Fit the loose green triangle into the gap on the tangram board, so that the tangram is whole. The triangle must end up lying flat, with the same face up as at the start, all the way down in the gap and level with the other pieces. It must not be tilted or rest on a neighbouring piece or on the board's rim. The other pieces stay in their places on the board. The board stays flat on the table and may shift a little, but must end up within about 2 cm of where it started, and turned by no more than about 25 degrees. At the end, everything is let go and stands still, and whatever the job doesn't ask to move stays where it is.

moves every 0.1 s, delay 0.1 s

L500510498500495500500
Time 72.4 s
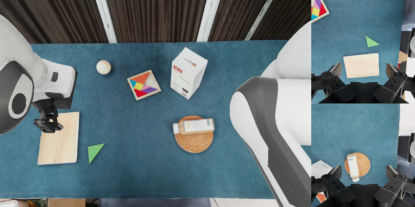C566 R560639300501600500494500400085e554555181 L432638304498600500497500400085e430555185

L500519497500490501500
L499534494500483501494
L499547492500478502494
L499543492499482501495
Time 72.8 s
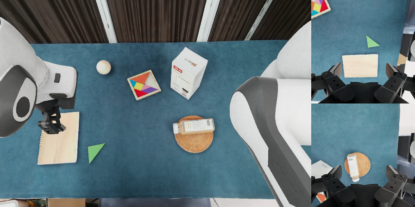C566 R560639300501600500494500400085e554555181 L432641303497600501507501400082e431555185

L500546491499480501500
L500547491499478500500
L501539494499482500500
L501543493498480500494
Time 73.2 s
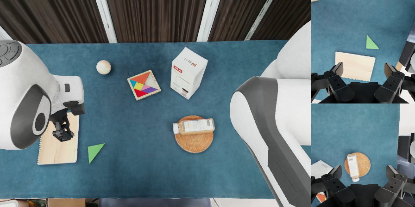C566 R560639300501600500494500400085e554555181 L432653301496600500526501403079e433554186

L501546492498478500494
L501540494498482500494
L500544492498480501500
L500547492498478501500
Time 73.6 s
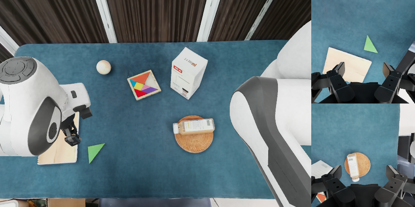C566 R560639300501600500494500400085e554555181 L432664299495600499543501410073e436552191

L500540493499482500500
L500544492498481500494
L500547492498480500494
L500544493498481500495
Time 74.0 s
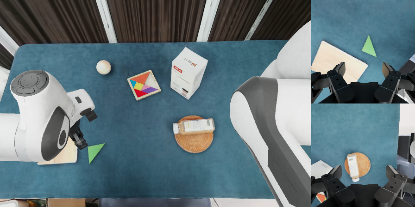C566 R560639300501600500494500400085e554555181 L431674298494600498559502420069e437550198

L501549492498482500500
L501550492497483499500
L502549492497484499500
L502545493497486499500
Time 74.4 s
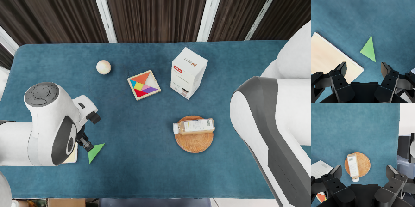C566 R560639300501600500494500400085e554555181 L431686296493600496572502431066e438548209

L502539494498488499500
L501533495498491499500
L501528495498493500500
L500523496498495500500
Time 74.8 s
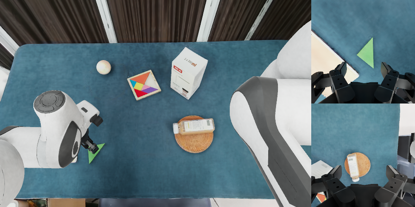C566 R560639300501600500494500400085e554555181 L432696295495600494579500439066e437547222

L500520496499496501500
L500518497499496501500
L500517497499497500500
L500516497499497500500
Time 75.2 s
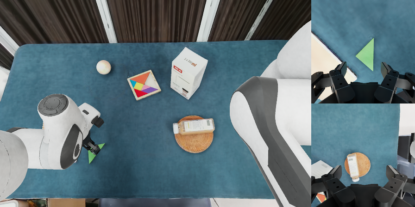C566 R560639300501600500494500400085e554555181 L431700295495600494582500443066e436547228

L500516497499497500500
L500513498
L501510498
L501508498
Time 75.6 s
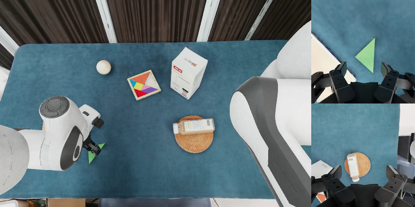C566 R560639300501600500494500400085e554555181 L431702294495600493583500445066e435547231

L501506499
L501506499
L501506499
L501506499
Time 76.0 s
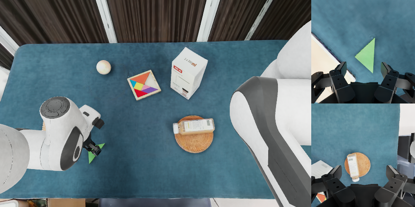C566 R560639300501600500494500400085e554555181 L431703294495600493583500445066e434548232

L501505499
L500503500
hold
L500499502
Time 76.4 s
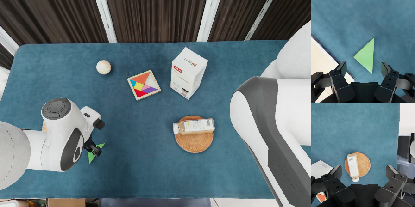C566 R560639300501600500494500400085e554555181 L431705293495600493584500445066e434548234

L500498502
L500498501
hold
hold
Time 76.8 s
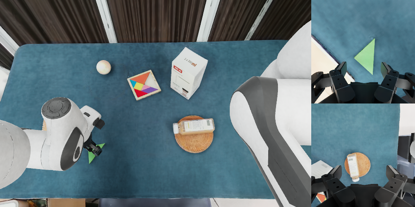C566 R560639300501600500494500400085e554555181 L431704294495600493584500445066e433548235

hold
L500507499
L500514499
L500517499
L501520499
L502520500
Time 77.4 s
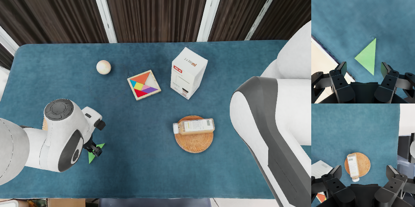C566 R560639300501600500494500400085e554555181 L431707294494600493583502445066e432549238

L501518501
L500516502
L499514503
L499513503
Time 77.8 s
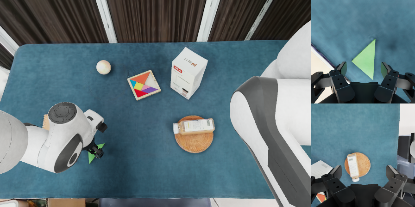C566 R560639300501600500494500400085e554555181 L432711293494600493583501445066e429550245

L500513502
L501510502
L502507502
L503504502
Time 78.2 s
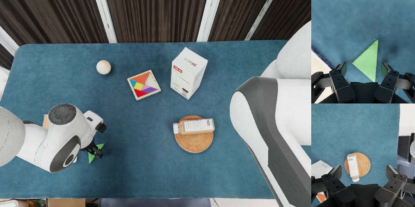C566 R560639300501600500494500400085e554555181 L431714293495600492584500445066e426552249

L502502502
L502501502
L502501502
L502501501
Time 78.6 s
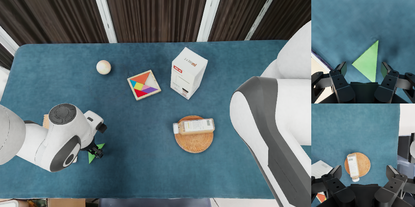C566 R560639300501600500494500400085e554555181 L431714294495600492584500445066e426552250

L501501501
hold
hold
hold
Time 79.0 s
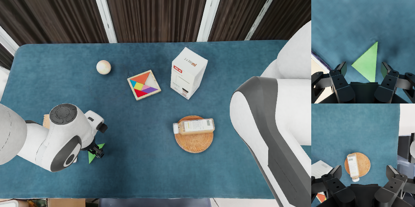C566 R560639300501600500494500400085e554555181 L431715294495600493584500445066e426552250

hold
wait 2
L500500500500500500491
L500500500500500500491
L500500500500500500492
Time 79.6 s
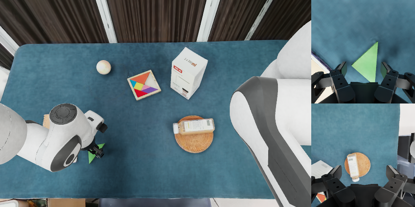C566 R560639300501600500494500400085e554555181 L431715294495600493584500445061e426553251

hold
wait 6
L500500500500500500494
L500500500500500500494
L500499500500500500489
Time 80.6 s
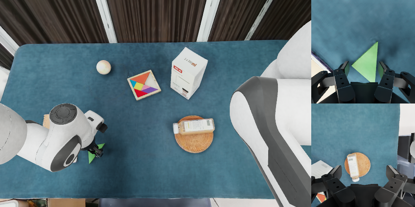C566 R560639300501600500494500400085e554555181 L431715294495600493584500445054e426553251

L500499500500500500495
L500499500500500500489
L501499498500501500494
L501497498500501500484
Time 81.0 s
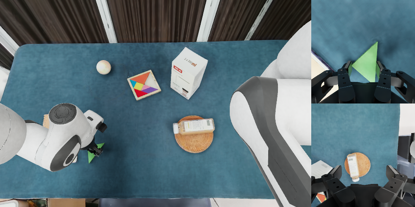C566 R560639300501600500494500400085e554555181 L431714294495600493584500445045e426552250

L502496498500501500485
L502486499499500500475
L502476499499499500475
L509464512497494502475
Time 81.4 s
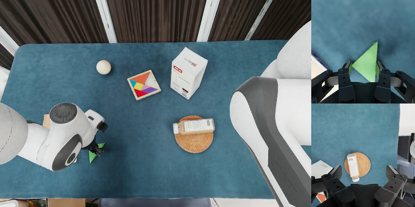C566 R560639300501600500494500400085e554555181 L433714295497600492584499446045e427552250

L513454524496489505490
L519458534496486506490
L524467539496485505490
L528480537496484504490
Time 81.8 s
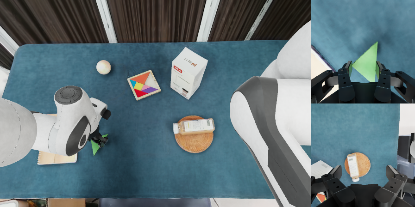C566 R560639300501600500494500400085e554555181 L437705302495599488589500455045e431550244

L531490534494484502490
L532497534493484501490
L533501534492484500490
L533503536492484500490
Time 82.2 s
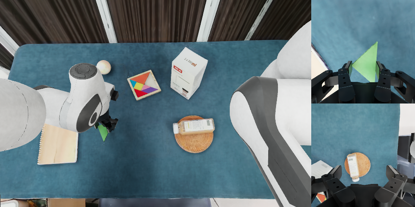C566 R560639300501600500494500400085e554555181 L445700314493599485595502470045e432551247

L533503537491485500490
L532502538492485500490
L531501539492485500490
L531499539492485500490
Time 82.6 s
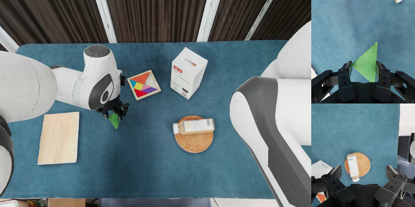C566 R560639300501600500494500400085e554555181 L454701325496598478599500486045e431556259

L531498539492485500490
L532498539492485500490
L534497539492485499490
L536497538492485498490
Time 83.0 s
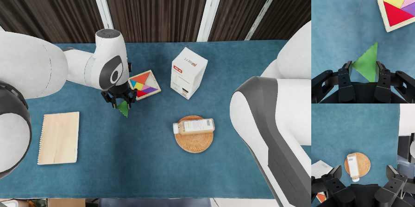C566 R560639300501600500494500400085e554555181 L462701337499596473600501501045e431563269

L537496539492485497490
L537495539492485497490
L537494539492485497490
L537495540492485497490
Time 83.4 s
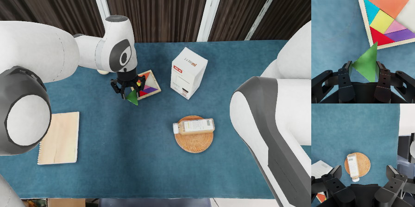C566 R560639300501600500494500400085e554555181 L471701348504595468599501516045e432571279

L536496538493486497490
L533497534493488497490
L530497528494490496490
L526497523495492496490
